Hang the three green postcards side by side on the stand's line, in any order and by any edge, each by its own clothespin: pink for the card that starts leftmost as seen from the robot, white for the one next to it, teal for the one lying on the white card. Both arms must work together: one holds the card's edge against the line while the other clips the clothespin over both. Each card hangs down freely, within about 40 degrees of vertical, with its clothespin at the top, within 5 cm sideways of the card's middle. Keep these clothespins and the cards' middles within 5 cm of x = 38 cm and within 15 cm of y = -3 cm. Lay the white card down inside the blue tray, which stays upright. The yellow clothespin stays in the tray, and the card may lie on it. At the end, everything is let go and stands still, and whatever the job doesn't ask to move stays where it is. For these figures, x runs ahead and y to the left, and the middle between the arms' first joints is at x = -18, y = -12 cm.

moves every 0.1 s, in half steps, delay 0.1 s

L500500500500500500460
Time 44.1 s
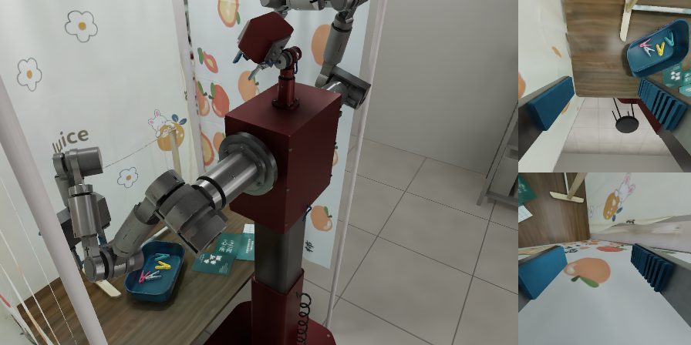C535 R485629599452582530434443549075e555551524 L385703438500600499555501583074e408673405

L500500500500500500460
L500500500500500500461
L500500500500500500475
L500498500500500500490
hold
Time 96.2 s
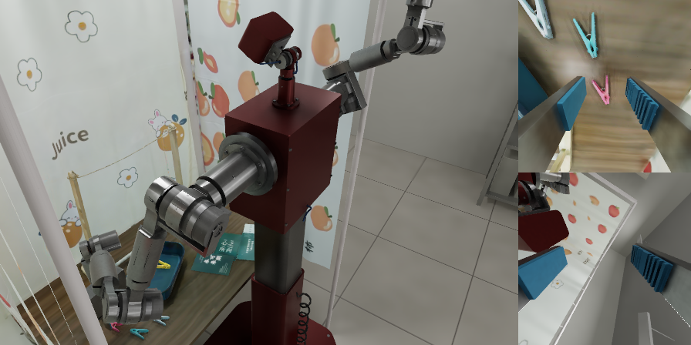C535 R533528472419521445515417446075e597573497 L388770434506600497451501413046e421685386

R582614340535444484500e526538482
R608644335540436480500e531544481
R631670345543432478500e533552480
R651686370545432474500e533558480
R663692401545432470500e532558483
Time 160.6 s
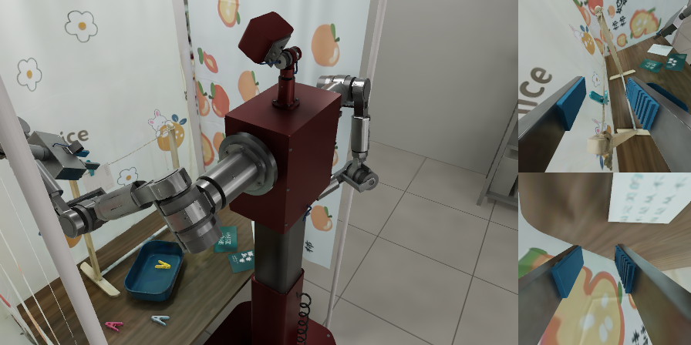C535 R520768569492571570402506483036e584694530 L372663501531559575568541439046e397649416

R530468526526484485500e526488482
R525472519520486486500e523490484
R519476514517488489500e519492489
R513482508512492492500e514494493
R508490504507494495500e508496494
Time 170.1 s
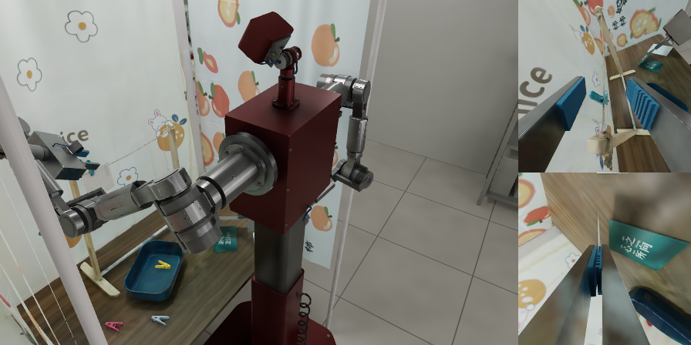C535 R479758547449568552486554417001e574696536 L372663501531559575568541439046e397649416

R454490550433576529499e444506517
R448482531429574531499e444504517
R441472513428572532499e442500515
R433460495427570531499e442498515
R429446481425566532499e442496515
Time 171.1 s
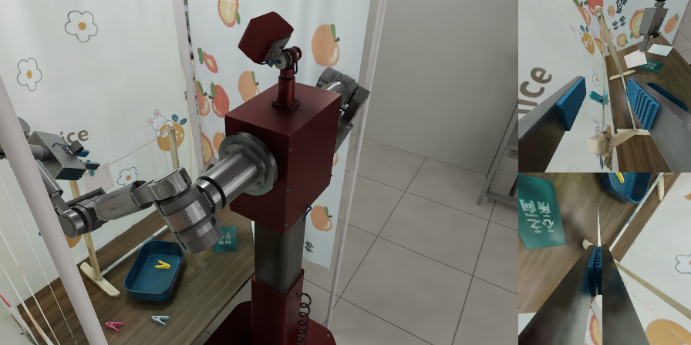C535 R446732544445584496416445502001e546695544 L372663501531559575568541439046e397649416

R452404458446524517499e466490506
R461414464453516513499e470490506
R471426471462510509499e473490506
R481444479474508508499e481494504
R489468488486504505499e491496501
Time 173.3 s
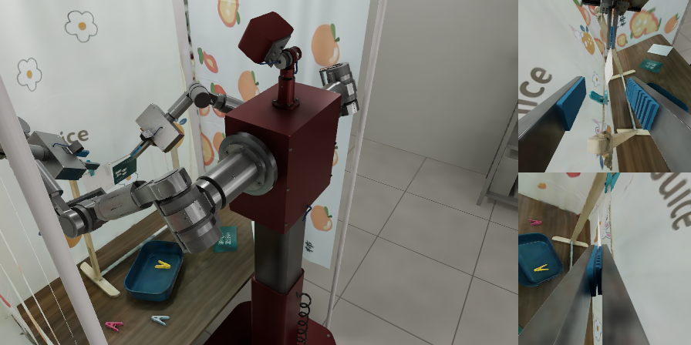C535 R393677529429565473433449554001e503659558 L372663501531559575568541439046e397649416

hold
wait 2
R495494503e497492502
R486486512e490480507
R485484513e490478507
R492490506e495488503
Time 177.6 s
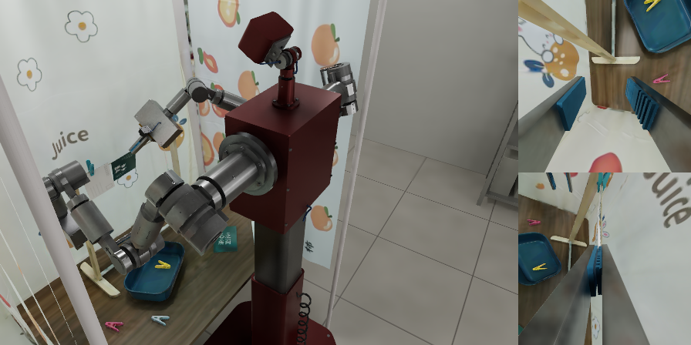C535 R392675532429565472433450554001e501657559 L356722460477594526572535440046e423682412

L488644390452516535500e571560423
L503628398452528535500e576552419
L519614414455538533500e580542419
L535600435457546529500e580530419
L554588458462552526500e577520421
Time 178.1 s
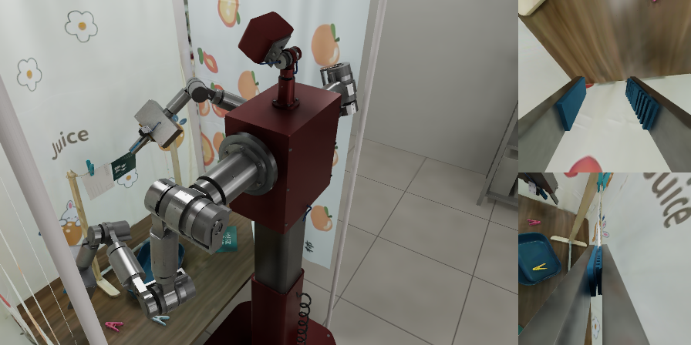C535 R392675532429565472433450554001e501657559 L357754436449586498541523412046e442695393

L573578479467556520500e575512425
L587570496473558514500e571504430
L595562508480556509500e562498438
L596552512485550506500e553494447
L589542514489540502500e544492458
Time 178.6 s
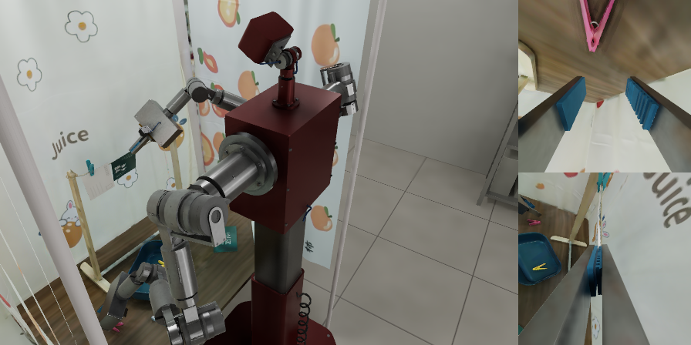C535 R392675532429565472433450554001e501657559 L379771435439579509490504401046e458696376

L571528512494530502500e530492470
L543516507496518501500e516494482
L516506501497508499500e505498494
hold
hold
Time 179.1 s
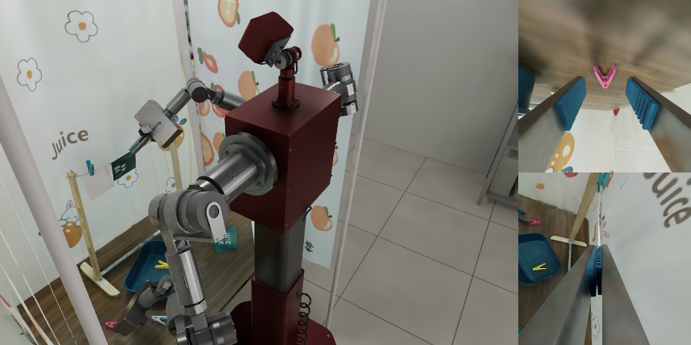C535 R392675532429565472433450554001e501657559 L389775437441579515475500403046e463695371

hold
hold
L492508503
L482516505500498500500
L477518506
L478518507
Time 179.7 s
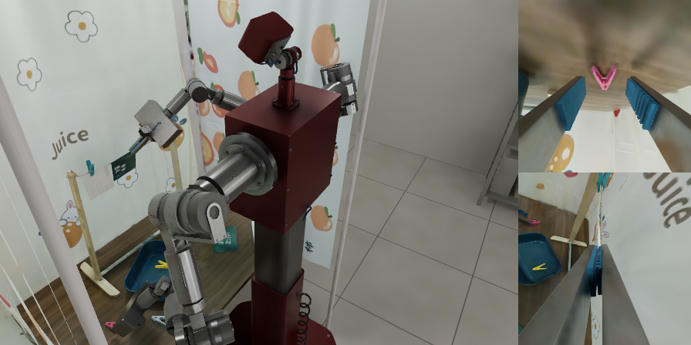C535 R392675532429565472433450554001e501657559 L386778437440579515475499403046e461696372

L480518506
L486510505
L492510503
L492516503
L494510502500498500463
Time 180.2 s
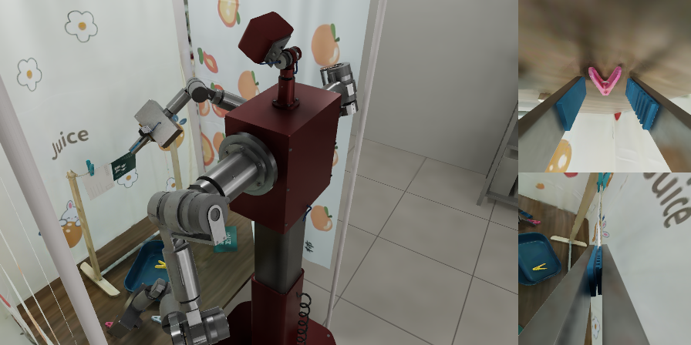C535 R392675532429565472433450554001e501657559 L383782438441579515475499403046e459696375

L498502501500498500463
L500500500500500500484
L500500500500500500495
hold
hold
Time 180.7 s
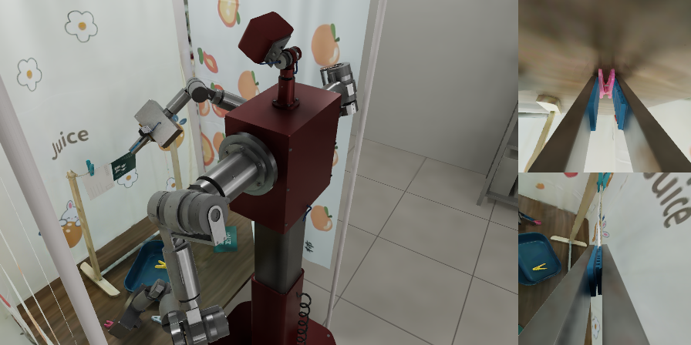C535 R392675532429565472433450554001e501657559 L383782439441579515476500403014e459696376

L500494500500500500505
L500488500
L500474500
L500462500
L502446499
L502434499
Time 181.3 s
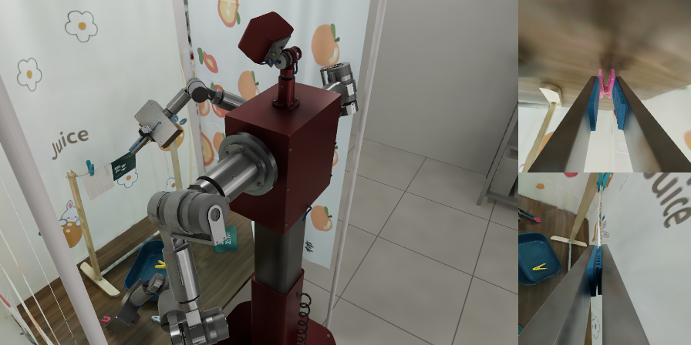C535 R392675532429565472433450554001e501657559 L382773439440579514477500403014e459696374

L501462497
L502492499
L502500499
hold
hold
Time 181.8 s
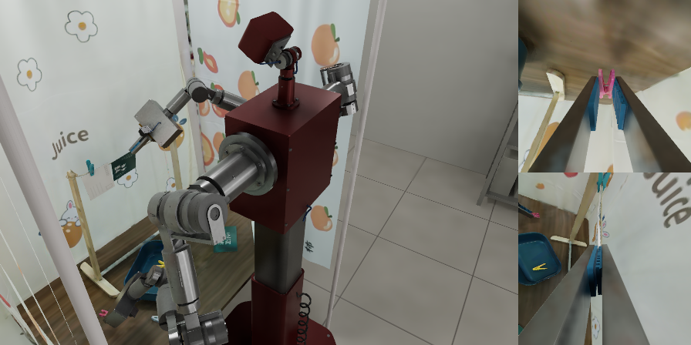C535 R392675532429565472433450554001e501657559 L382768438440579514477500403014e458695373

hold
L495496503504496499500e498500501
L483486507511484495500e491502511
L469474514520468491500e481506525
L458460524530454487500e471506539
L458448538538446481500e463506552
L461436553545440474500e455504562
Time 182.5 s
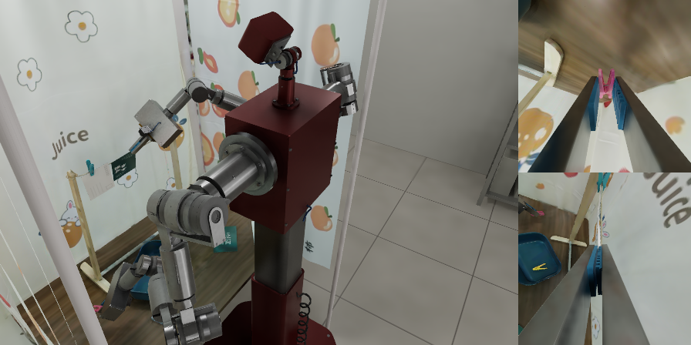C535 R392675532429565472433450554001e501657559 L375761443445582513510522403014e452696380

L471424571551438468500e448500569
L486410589555442463500e444494574
L502394605557448459500e444488577
L516380612556456454500e445480579
L532368614553466454500e445474579
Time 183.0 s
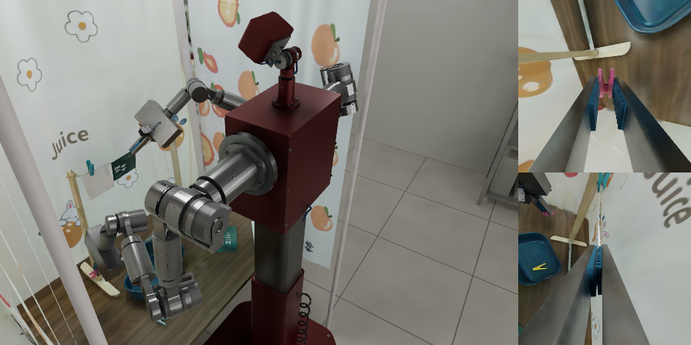C535 R392675532429565472433450554001e501657559 L373736467466588532567547442014e439694399

L543358609547476456500e450468575
L553356595541486460500e454464570
L556362578534492465500e460464561
L555380559527498469500e466464553
L548398542521502478500e473468542
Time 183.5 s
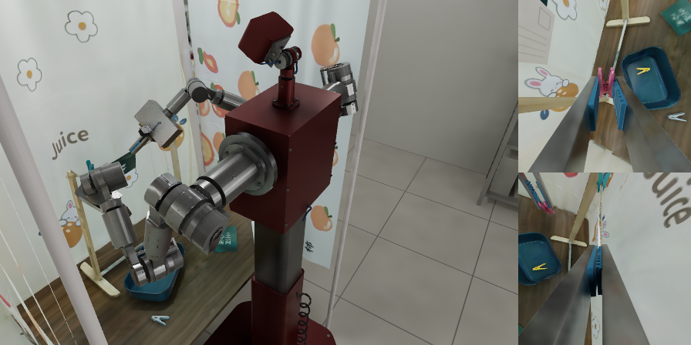C535 R392675532429565472433450554001e501657559 L387701490491580559589533468014e428686415

L538424527514504485500e481476530
L522456514507504493500e488484518
L508484504e496494508
hold
hold
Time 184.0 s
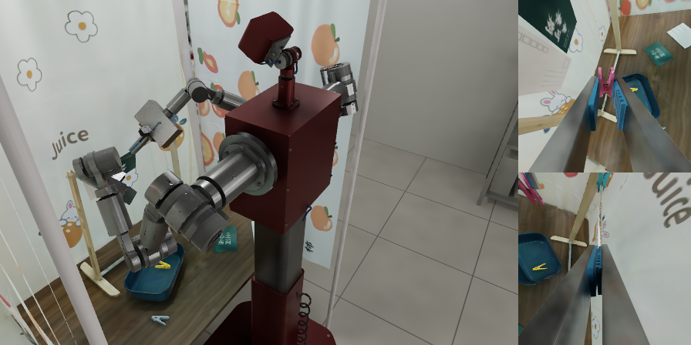C535 R392675532429565472433450554001e501657559 L392690493498577564590529468014e424681421

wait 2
L500496507503504501500e496496501
L501482526507514503500e482486502
L502464549512528504500e466472506
L502446564518536505500e453458505
L503430568523538506500e447450504
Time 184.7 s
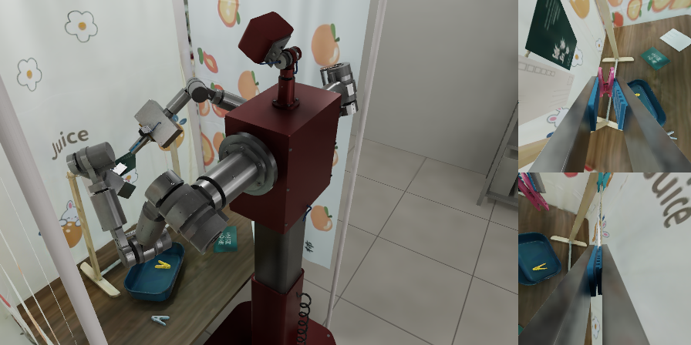C535 R392675532429565472433450554001e501657559 L393683503509571570582534454014e418676422

L502416567528536502500e447446504
L500408560530532501500e451444502
L494408548529524500500e458448499
L492422534525516498500e468458500
L494448519516508499500e482476498
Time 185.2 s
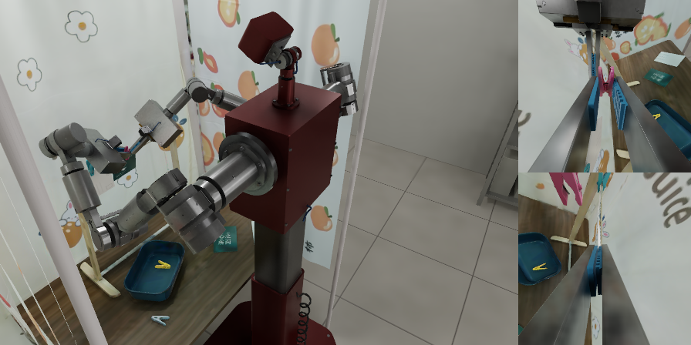C535 R392675532429565472433450554001e501657559 L393662517528552581568549445014e408665422

L497480507506502501500e493490500
hold
hold
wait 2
L495510506e500500500
L486526515e500500500
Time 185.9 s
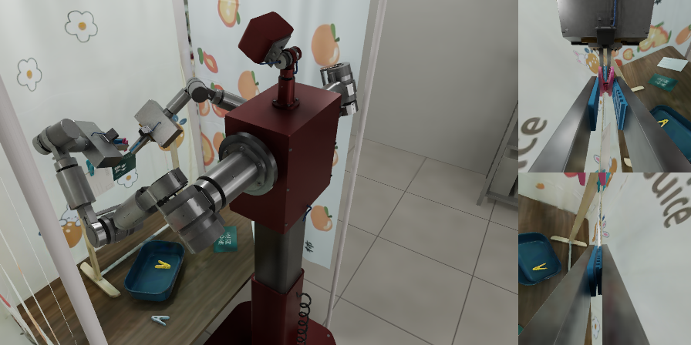C535 R392675532429565472433450554001e501657559 L392659518529549582568550446014e406662422

L481530515e500500500
L491516508e500500500
L499504503
hold
hold
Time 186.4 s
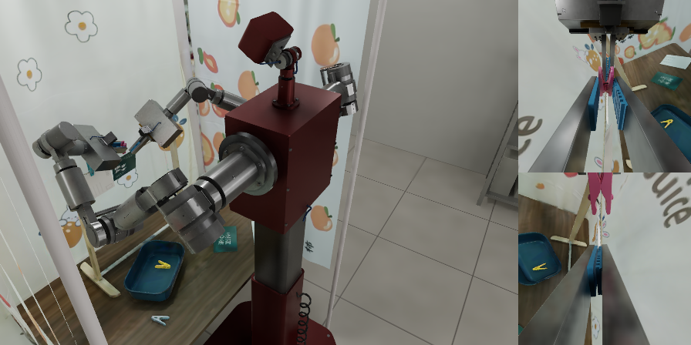C535 R392675532429565472433450554001e501657559 L390663520529549582568550446014e406662422

hold
L495506503e498498501
L486520512e497494502
L484524516e497494502
L491512508e499496503
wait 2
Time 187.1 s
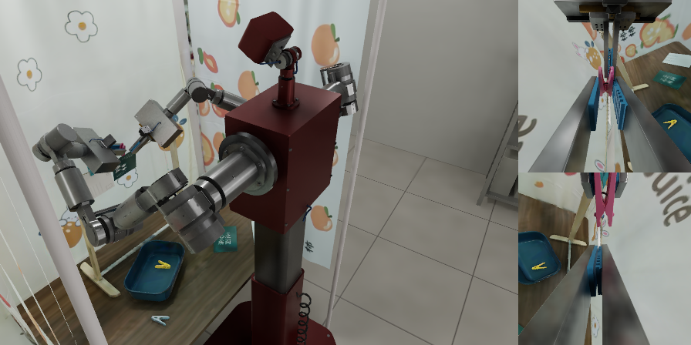C535 R392675533429566473433450554001e501657559 L387667522529549582568550446014e406662422

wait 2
L503498498e502502499
L509496492e503506498
L510494490e503508498
L507498495e502504499
hold
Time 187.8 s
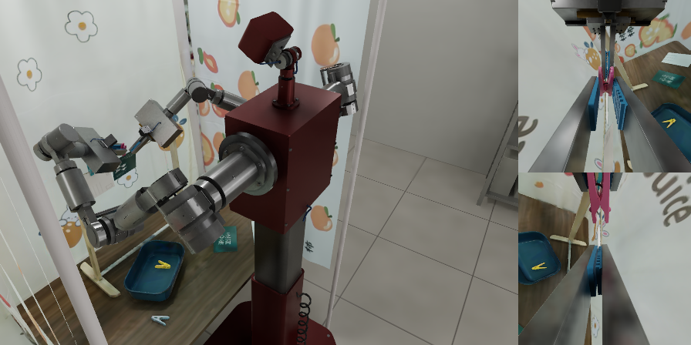C535 R392675533429566473433450554001e501657559 L389666521528549582567551446014e406663422

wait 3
L500502500
L498504501
L498504501
L498504501
L499504503
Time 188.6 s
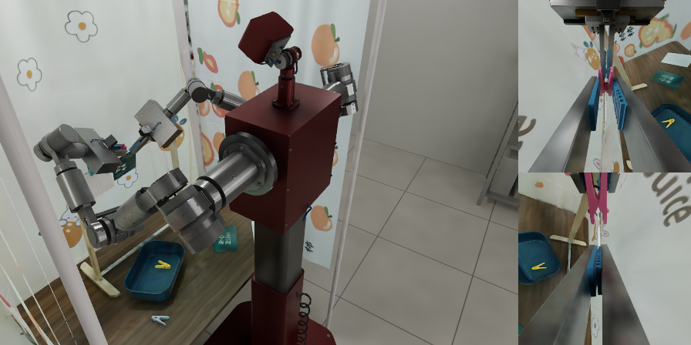C535 R392675533429566473433450554001e501657559 L389667521529550582567550446014e406663422

L499504503
L498504501
L498504501
hold
L498502501
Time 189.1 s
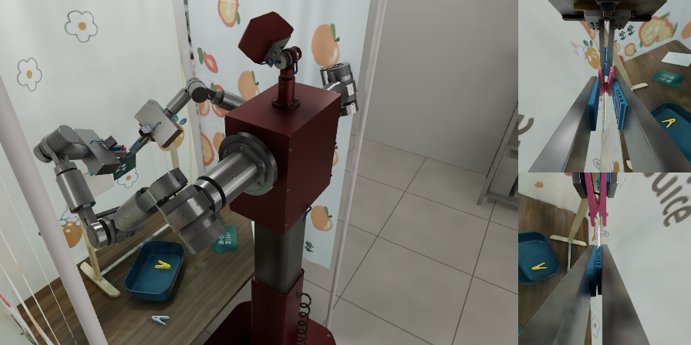C535 R392675533429566473433450554001e501657559 L388668521528550582568550446014e406663422

L498504501
L498504501
L497504502
L498504504
L499504503
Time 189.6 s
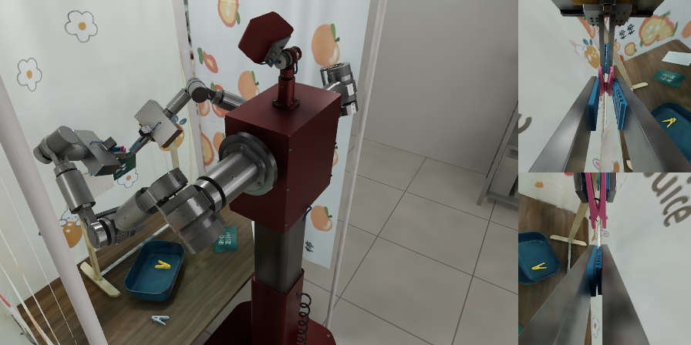C535 R392675533429566473433450554001e501657559 L388669522528550582568550446014e406663422

hold
L498504501
L498504501
L498504501
L498504501
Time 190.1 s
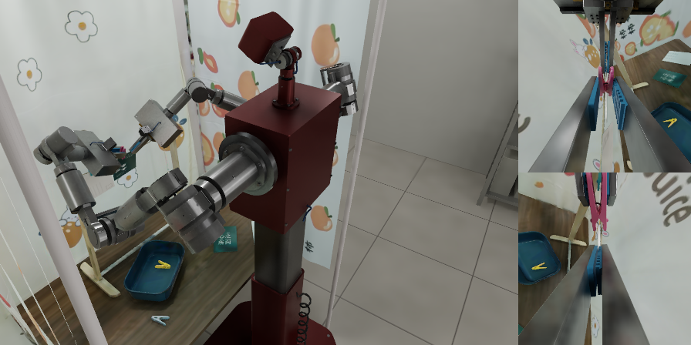C535 R392675533429566473433450554001e501657559 L387670522528550582568550446014e406663422

L497504502
L497504502
hold
L501502502
L499504503
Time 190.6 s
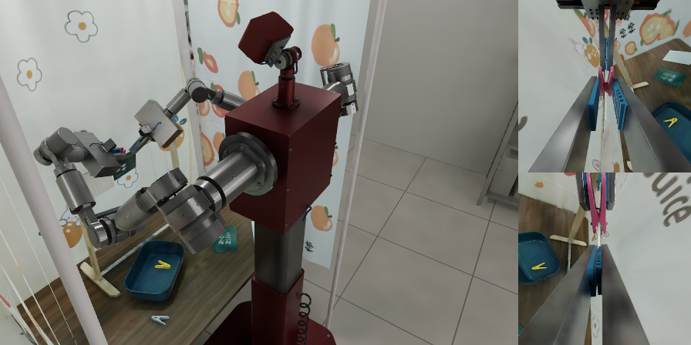C535 R392675533429566473433450554001e501657559 L387671522528550582568550446014e406663422

L497504502
L498504501
L498504501
L498504501
L498504501
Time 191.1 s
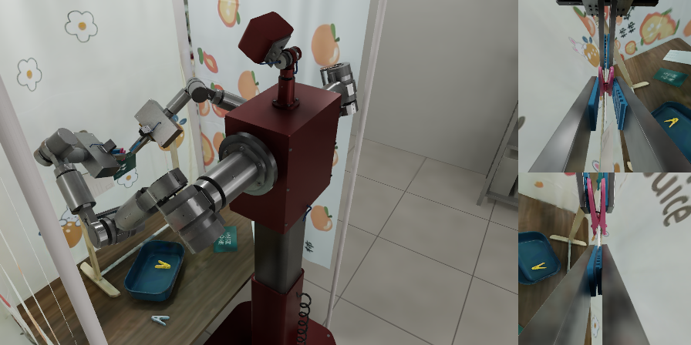C535 R392675533429566473433450554001e501657559 L387672523529550582568550446014e407663422

L498504504
L500500500
L500500500
hold
hold
